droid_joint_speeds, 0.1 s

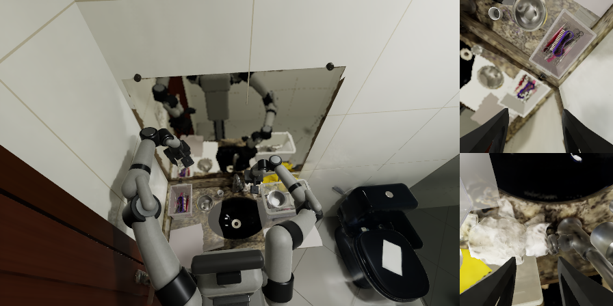R joints -42 40 -34 -86 -36 -61 -80, 477 -155 152, 2 12 -99, 12 99 12, 38. L joints -113 27 -109 -45 35 -54 -81, 476 194 416, 0 0 -100, -58 82 0, 48. Camera -93 -5 1182, 62 -4 -79, -8 -100 -2

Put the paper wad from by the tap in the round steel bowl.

[-0.03, -0.16, 0.04, 0.17, -0.15, -0.11, 0.00, 0.58, 0.00, 0.00, 0.00, 0.00, 0.00, 0.00, 0.00, 0.46]
